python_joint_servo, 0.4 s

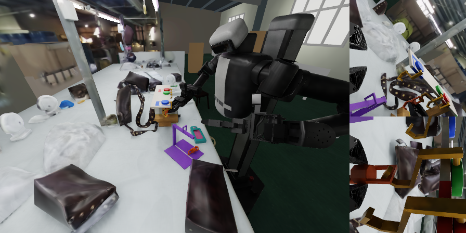R joints 37 -65 8 -128 -40 -14 -4, 385 -168 208, 79 58 -20, 59 -80 0, 28. L joints 73 21 41 -152 12 -18 -34, 263 199 334, 73 -65 -19, -64 -56 -53, 24. Camera 482 658 662, -15 -84 -52, -98 18 -1
right.servo_j([0.641, -1.139, 0.147, -2.238, -0.695, -0.238, -0.069])
right.gripper.move(0.028)
left.servo_j([1.269, 0.368, 0.717, -2.661, 0.201, -0.315, -0.594])
left.gripper.move(0.024)

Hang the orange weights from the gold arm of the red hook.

right.servo_j([0.693, -1.181, 0.091, -2.270, -0.726, -0.245, -0.087])
right.gripper.move(0.000)
